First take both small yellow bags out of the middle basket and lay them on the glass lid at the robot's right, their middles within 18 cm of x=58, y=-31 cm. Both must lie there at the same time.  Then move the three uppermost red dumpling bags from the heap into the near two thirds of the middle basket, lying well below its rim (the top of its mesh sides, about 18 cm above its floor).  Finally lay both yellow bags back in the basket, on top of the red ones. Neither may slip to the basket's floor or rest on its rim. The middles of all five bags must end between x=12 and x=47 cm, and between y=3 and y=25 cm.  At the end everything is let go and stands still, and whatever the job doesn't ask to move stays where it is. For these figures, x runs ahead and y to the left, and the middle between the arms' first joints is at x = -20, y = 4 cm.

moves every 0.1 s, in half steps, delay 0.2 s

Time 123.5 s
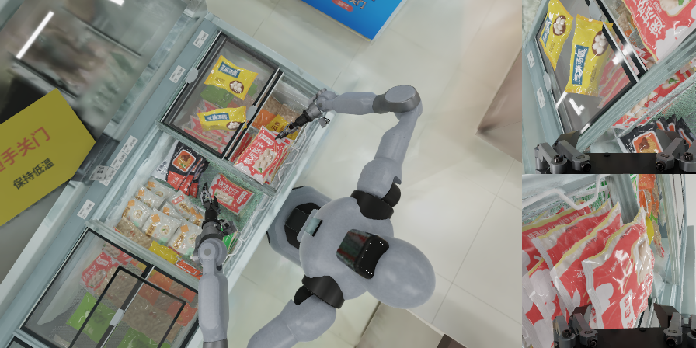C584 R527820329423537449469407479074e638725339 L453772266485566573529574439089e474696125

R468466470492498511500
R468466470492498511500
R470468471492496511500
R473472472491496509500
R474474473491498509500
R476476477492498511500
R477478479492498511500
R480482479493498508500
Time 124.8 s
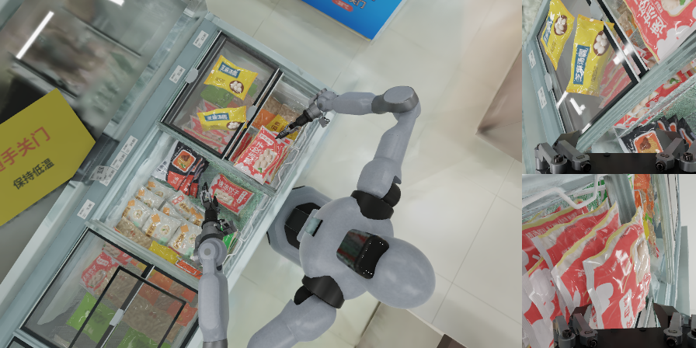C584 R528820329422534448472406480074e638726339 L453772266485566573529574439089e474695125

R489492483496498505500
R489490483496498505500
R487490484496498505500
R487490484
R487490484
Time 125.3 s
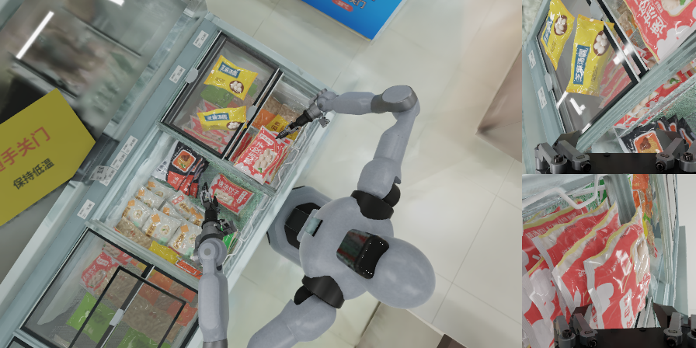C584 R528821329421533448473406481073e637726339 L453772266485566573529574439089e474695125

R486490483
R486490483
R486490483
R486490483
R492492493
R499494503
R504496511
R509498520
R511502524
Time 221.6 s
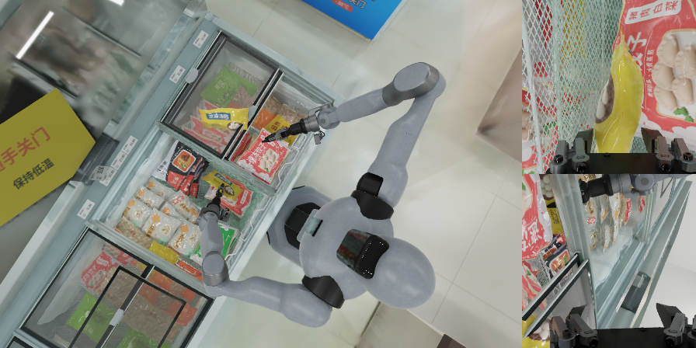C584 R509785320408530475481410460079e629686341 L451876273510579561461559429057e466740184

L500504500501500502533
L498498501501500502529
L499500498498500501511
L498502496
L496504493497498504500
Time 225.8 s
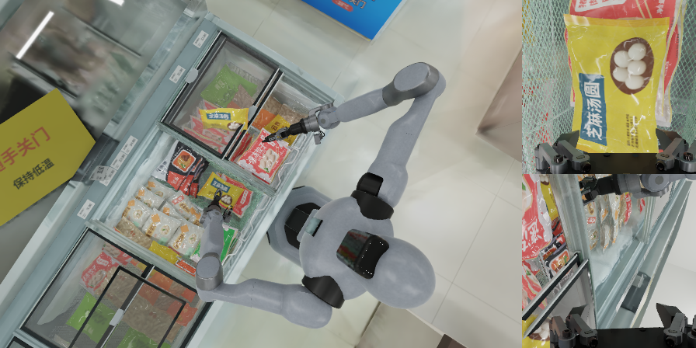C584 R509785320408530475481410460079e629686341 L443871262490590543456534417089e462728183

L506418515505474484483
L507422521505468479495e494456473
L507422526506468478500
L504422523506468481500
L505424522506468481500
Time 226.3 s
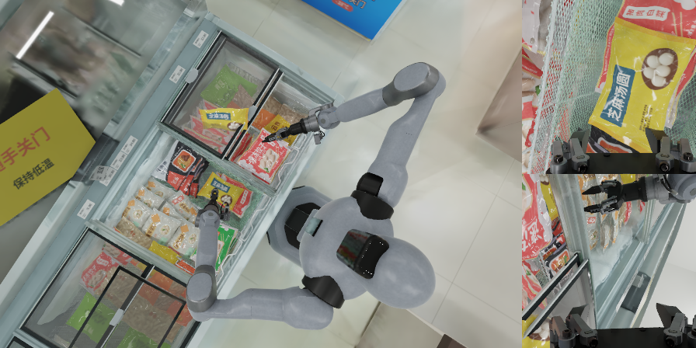C584 R509785320408530475481410460079e629686341 L445852263494590543482541411066e459714173

L507422526507468480500
L504422523507468480500
L504422523507468480500
L504422523506468481500
L504424523506468481500
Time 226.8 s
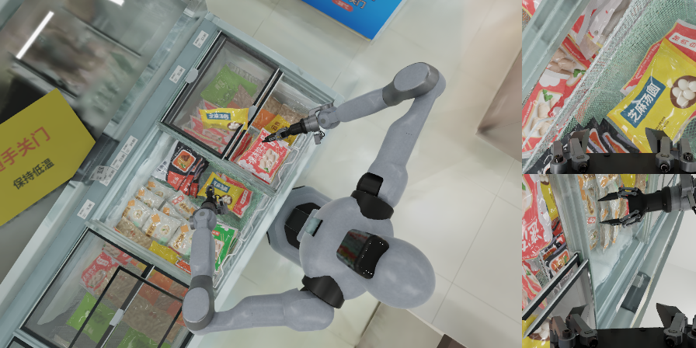C584 R509785320408530475481410460079e629686341 L447835267497589545514545412066e459708166

L504422523507468480500
L503422521507468480500
L503422521506468481500e506474481
L504422523506470481500e505476484
L505422522506470481500
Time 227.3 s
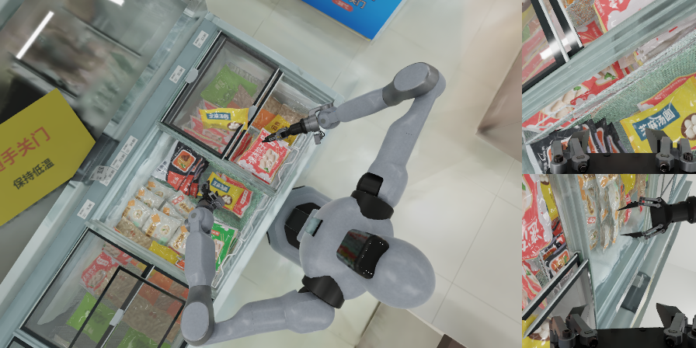C584 R509785320408530475481410460079e629686341 L449816272500588548551542425066e460703159

L503422521506468481500
L505422522506468481500
L504422520508468482500
L501452513506482490500
L498480505e502490499
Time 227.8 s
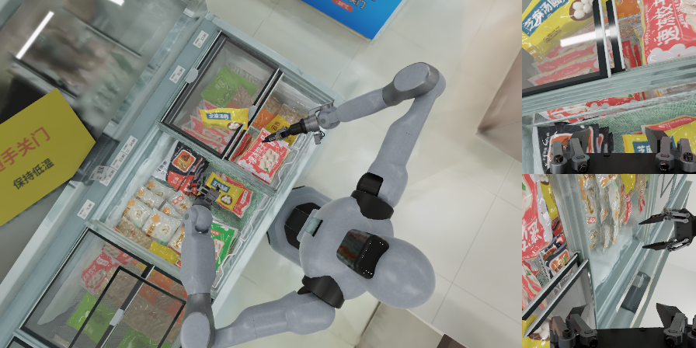C584 R509785320408530475481410460079e629686341 L450798277501586552577532445066e461699155

L498496501
L498496501
hold
hold
hold
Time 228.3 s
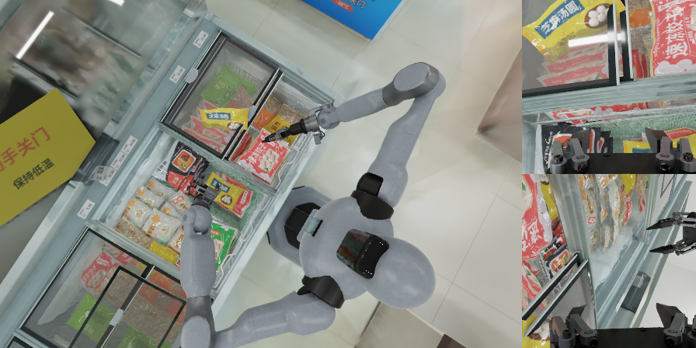C584 R509785320408530475481410460079e629686341 L451794278501585553581530450066e461698154

hold
L498502517502498499500e496504514
L501510564508494493500e489516547
L507522624516488484500e484536591
L515532672524480478500e487556626
L521540701527472474500e498576645
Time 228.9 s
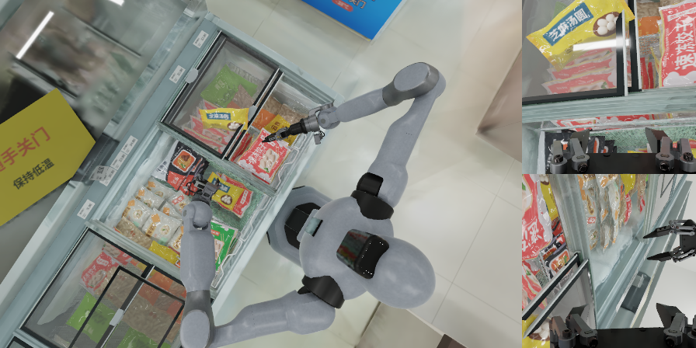C584 R509785320408530475481410460079e629686341 L451794287502582557584530454066e461700161

L534546707527466469500e515590652
L541546694526464468500e532594645
L541546662520464471500e542588623
L534540620513470474500e542572593
L522528570509480484500e531544556
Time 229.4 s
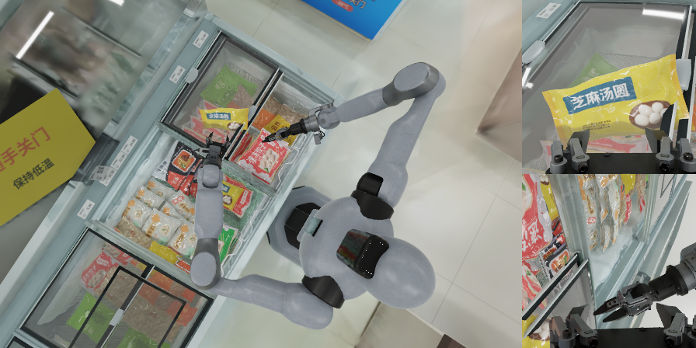C584 R509785320408530475481410460079e629686341 L459802333504567575597516481066e462717194

L503512526503490494500e513518520
L495506503
L496502500
hold
L503504501
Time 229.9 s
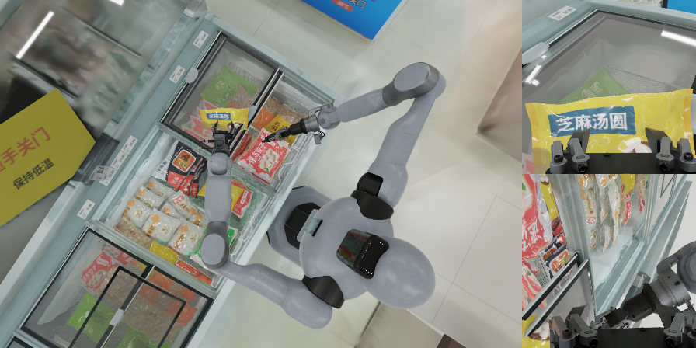C584 R509785320408530475481410460079e629686341 L464807350499561579600505497066e468726207

L503504501
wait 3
L501502502
L501504506
L502506508502502499500
L502506508
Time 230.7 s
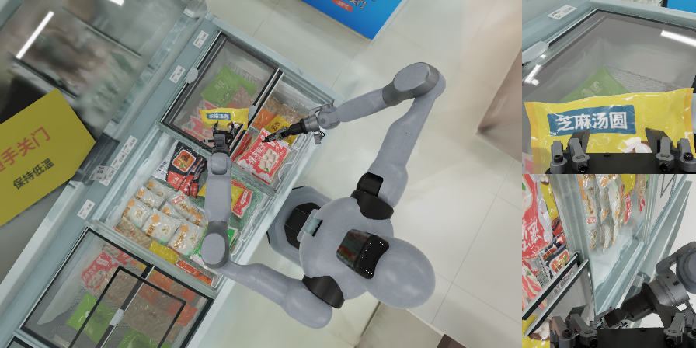C584 R509785320408530475481410460079e629686341 L464808350500561579600504497066e468727207

L497508506
L499508507499500498500
L499508507
L498508505e506518503
L500508504499502498500e506520503
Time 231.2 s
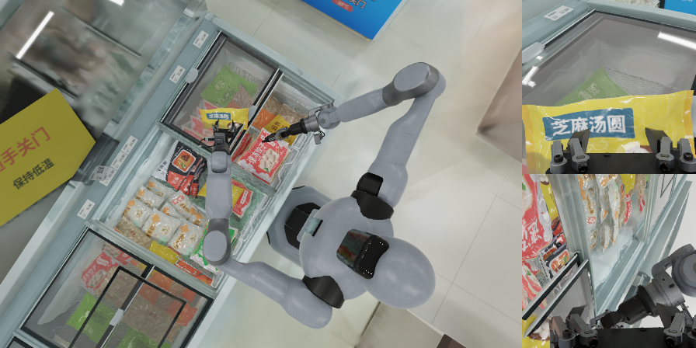C584 R509785320408530475481410460079e629686341 L465809352501561580600503496066e470728209

L502508508
L496506509
L499506507
L499506507
L499506507
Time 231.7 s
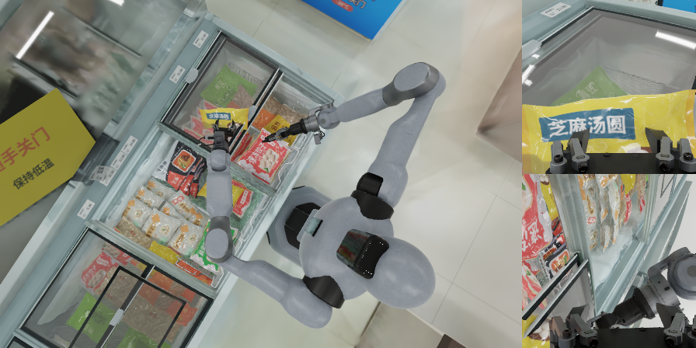C584 R509785320408530475481410460079e629686341 L465811354503561579600502495066e471731211

L500506509
L499508507
L499508507
L498508505e509518504
L498508505e509518504
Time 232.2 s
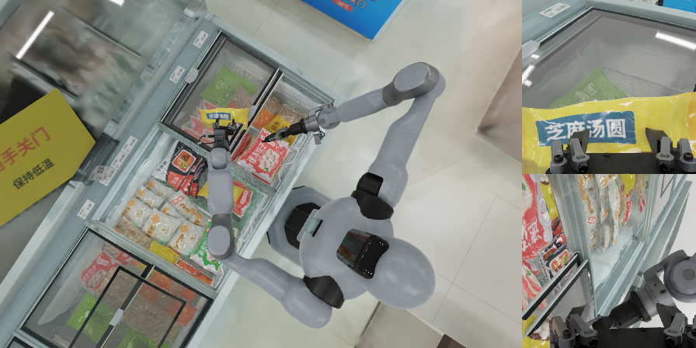C584 R509785320408530475481410460079e629686341 L465812356503561579600502495066e473732213

L501506506
L500506509
L500506509
L499508507
L498506505
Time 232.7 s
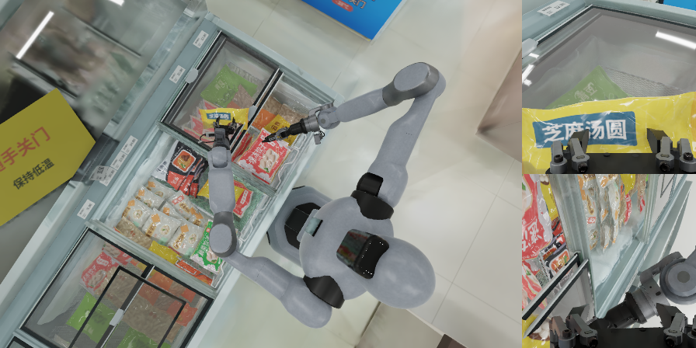C584 R509785320408530475481410460079e629686341 L465814358503561579600502495066e475734214

L500500500
L500500500
hold
hold
L500500500500500500460
L500500500500500500460
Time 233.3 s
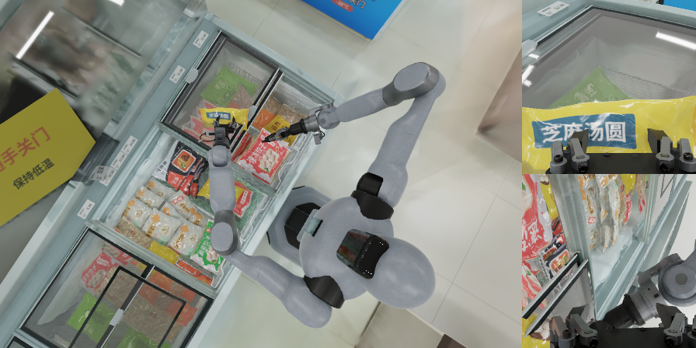C584 R509785320408530475481410460079e629686341 L465814359503561579600502495066e475735216

L504502498500500500460
L504502500500500500463
L504502500500500500465
L502502499500500500465
L502502499500500500465
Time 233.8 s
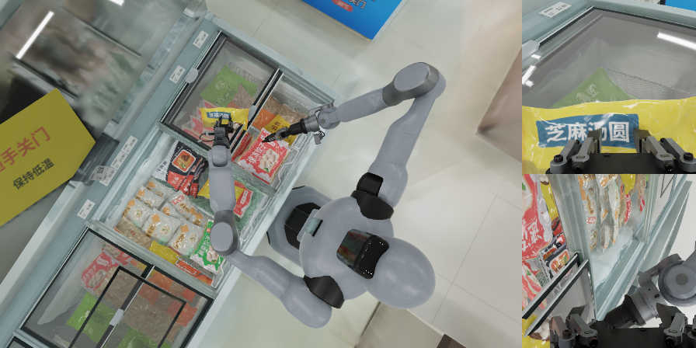C584 R509785320408530475481410460079e629686341 L464813359502561579600503496036e475734215

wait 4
L500474488
L500446479
L493422467498498501490
L487406464498494501490
L491404446495490498490
L495404432490486499490
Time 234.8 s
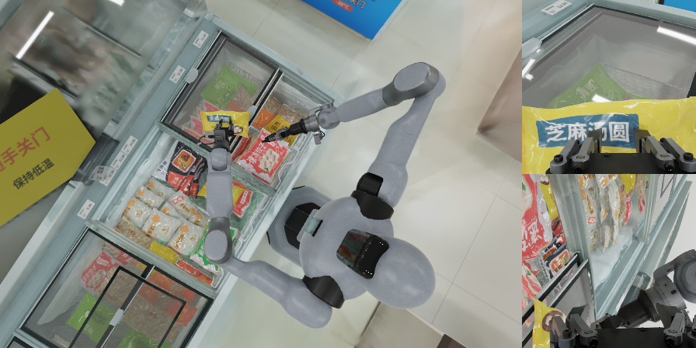C584 R509785320408530475481410460079e629686341 L465807352501564577600501497036e470730208

L495400425490486499490
L498398426491486500490e472422440
L494402423489484501490e477410446
L492406420486484503490
L493430447492490502490
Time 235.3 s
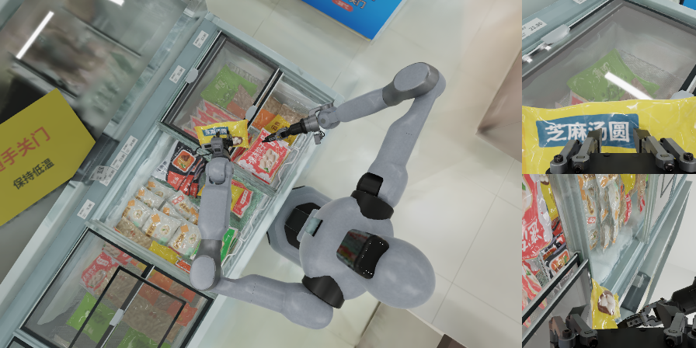C584 R509785320408530475481410460079e629686341 L465791333495572569600498510036e462719193

L495448478499496503490e497438481
L493470495e500448496
L484478500
L489484504
L489484506
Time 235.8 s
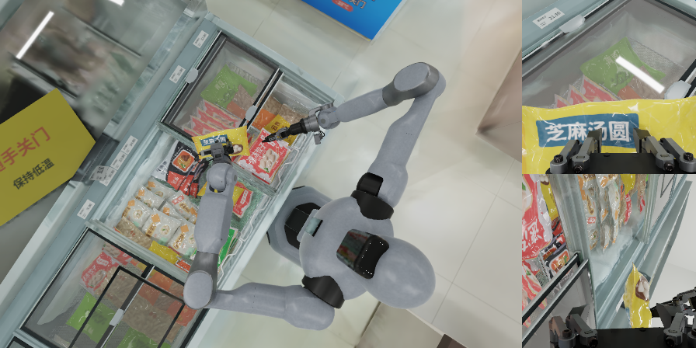C584 R509785320408530475481410460079e629686341 L465779320490578562599499517036e460704186

L488484507
L488484507
L489486506
L493490504
L495494503
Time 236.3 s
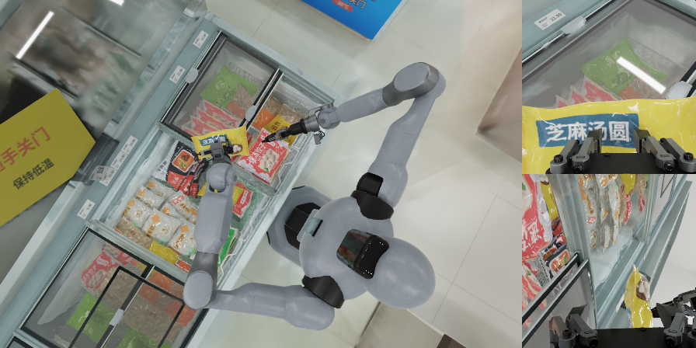C584 R509785320408530475481410460079e629686341 L464778321489577562598500517036e460704186

L496496502
hold
hold
hold
hold
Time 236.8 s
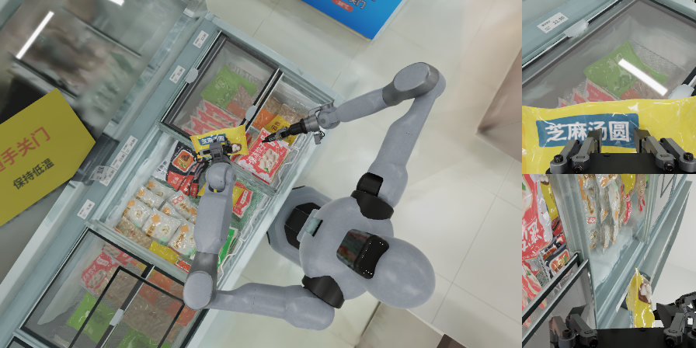C584 R509785320408530475481410460079e629686341 L464777321489577563598500518036e460704186

L498502496501498497490e500502496
L494506485502490495490e498506488
L486514471500480491490e496514477
L486528453498472488490e496520468
L484538433496466484490e496524459
L485548410490460482490e496526452
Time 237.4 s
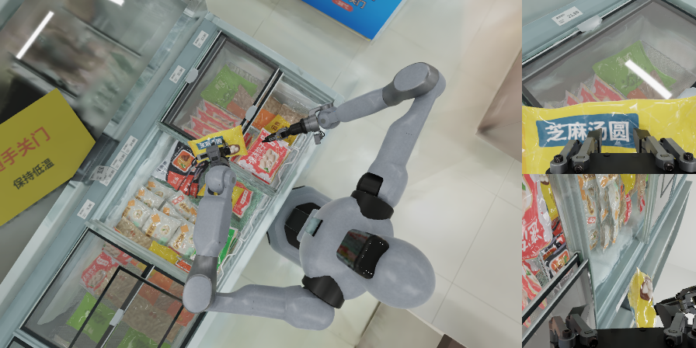C584 R509785320408530475481410460079e629686341 L460778317485577562596496529036e460705182

L490558391484456479490e499528448
L505564372480456477490e501528444
L515568357474458478490e502528442
L530566347470460478490e504526445
L544558348467464477490e507522450
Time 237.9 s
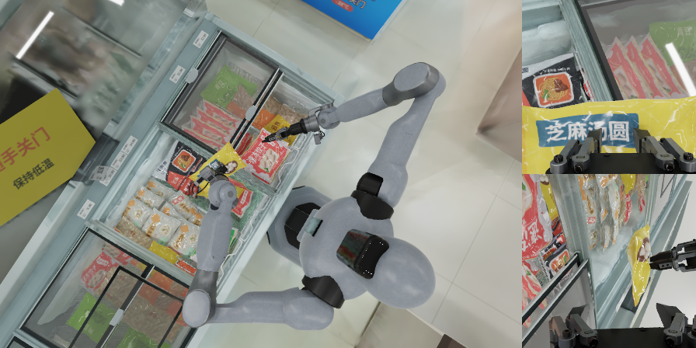C584 R509785320408530475481410460079e629686341 L456791290477587543575487565036e459711170

L551548356468472479490e507520455
L549534377472478481490e507516462
L544524405476486486490e505512472
L531512444486494492490e503508485
L517506477494498497490e502504495
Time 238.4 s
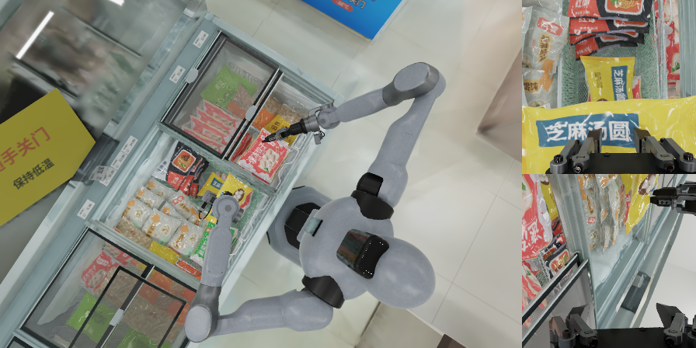C584 R509785320408530475481410460079e629686341 L464802256485598513552496585036e460715159

L508504493
L506504499
L506504499
L506504499
L504504500
L502502499
hold
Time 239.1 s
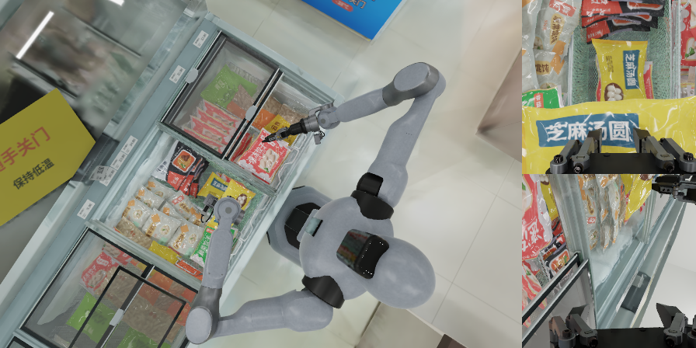C584 R509785320408530475481410460079e629686341 L468803249488599507549500587036e461716157

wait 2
L504532498
L508560498
L515578494
L511552496e499502507
L509552495e498500508
L504560498
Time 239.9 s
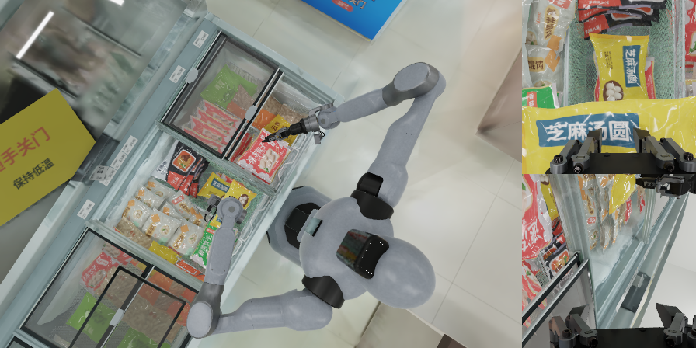C584 R509785320408530475481410460079e629686341 L469814249488599506549500587036e461721158

L509574495
L511554494
L510552497
L507562501
L514576492
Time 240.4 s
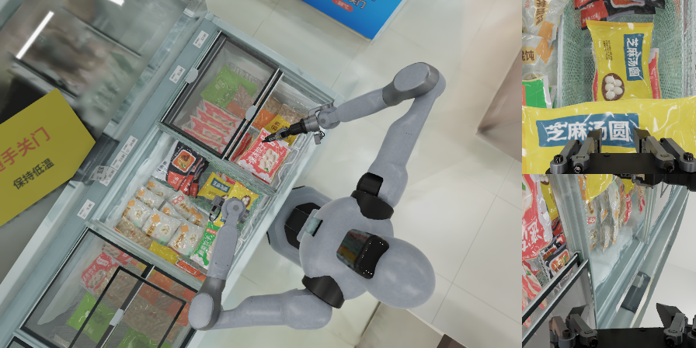C584 R509785320408530475481410460079e629686341 L471827248488599506549501587036e461724160

L508552493
L507552496
L507562501
L514578492
L510554492
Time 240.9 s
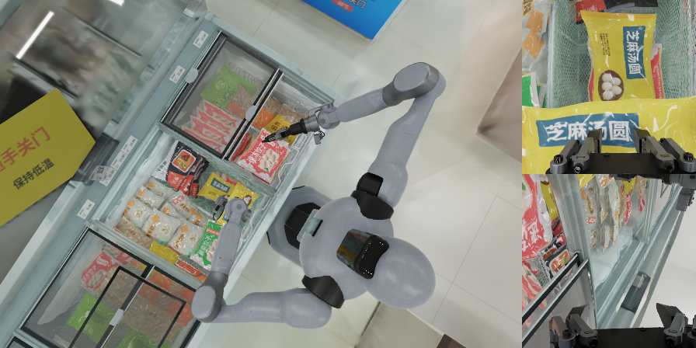C584 R509785320408530475481410460079e629686341 L473842248487599507549500587036e463731163

L508550498
L509560504
L517576498
L512554493
L510552497
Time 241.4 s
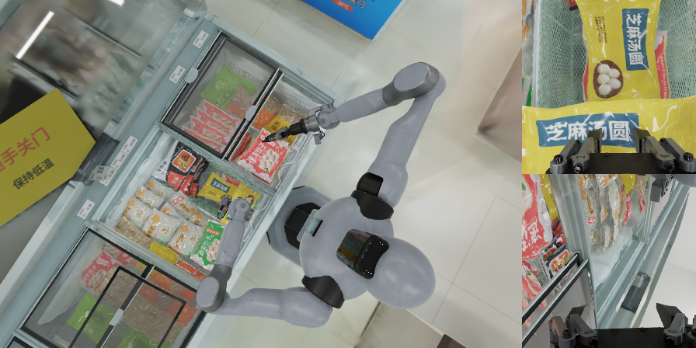C584 R509785320408530475481410460079e629686341 L475858248488599507549500587036e465739167

L509562504
L517574498
L512552493
L510552497
L508562502
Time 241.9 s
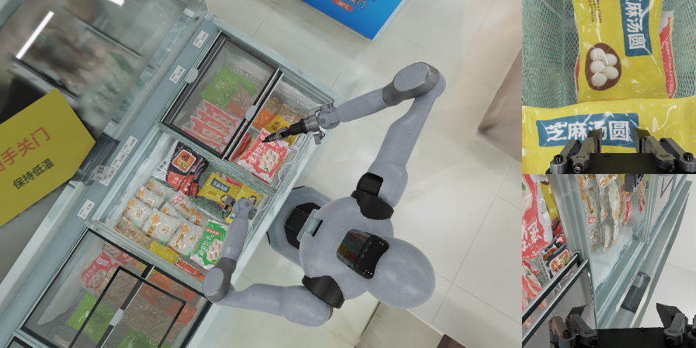C584 R509785320408530475481410460079e629686341 L479873248488599506549500587036e469747172

L511560496
L505540493
L499526498
L500520500503500501525
L502518499502500499525
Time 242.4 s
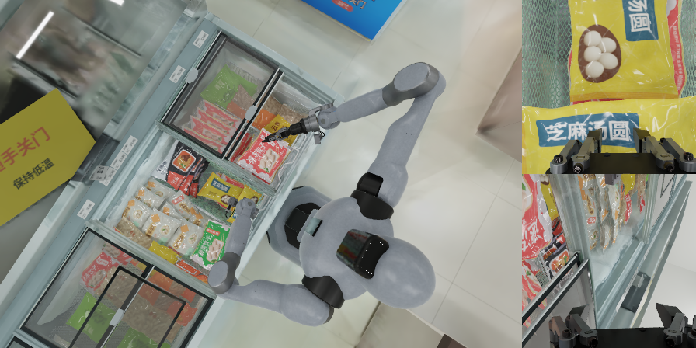C584 R509785320408530475481410460079e629686341 L481884248488599506549501587036e472753175

L498512496500500500521
L501506497500500500507
L504504498
L504504498
L497474499
